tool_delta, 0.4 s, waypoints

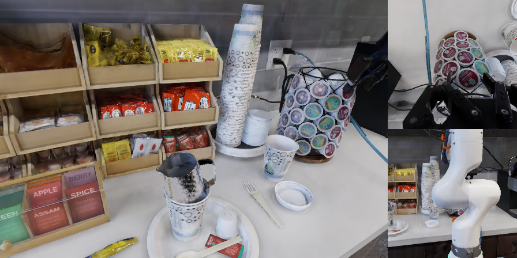R 442 182 593, -12 92 38, -94 1 -33, 65. Camera 436, 2 48 88, 100 -4 0

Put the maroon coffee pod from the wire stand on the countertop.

R497505514499500501501
